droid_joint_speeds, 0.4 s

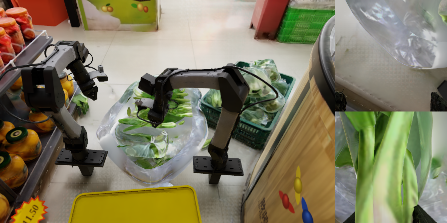R joints 64 88 69 -61 -4 -11, 121 -21 246, 2 19 -98, 97 -26 -3, 33. L joints 3 76 72 -80 9 56, 232 289 303, 11 -14 -98, -81 -59 -1, 66. Camera -532 -103 917, 74 4 -67, 6 -100 1

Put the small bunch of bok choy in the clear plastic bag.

[0.00, 0.07, -0.34, 0.40, 0.00, 0.01, 0.69, 0.01, 0.01, 0.01, -0.01, 0.01, 0.01, 0.31]
